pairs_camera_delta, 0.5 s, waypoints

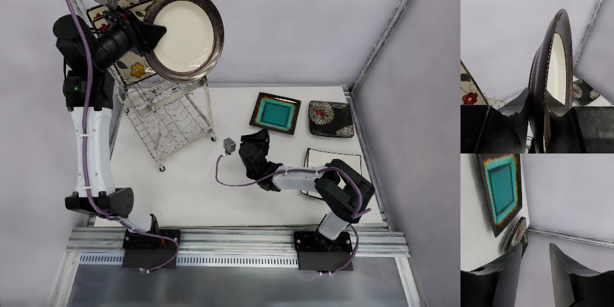R 123 -72 952, 3 -73 69, 3 -69 -73, 34. L -176 -308 615, 62 -73 27, 76 49 -42, 14. Camera 969, -1 -49 -87

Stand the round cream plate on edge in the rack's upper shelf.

R: position x=+44 y=-5 z=+133 rotation rx=-10.5 ry=+7.0 rz=+10.4 grip=+1 | L: position x=-74 y=-33 z=+11 rotation rx=+10.7 ry=-8.2 rz=+4.1 grip=-14
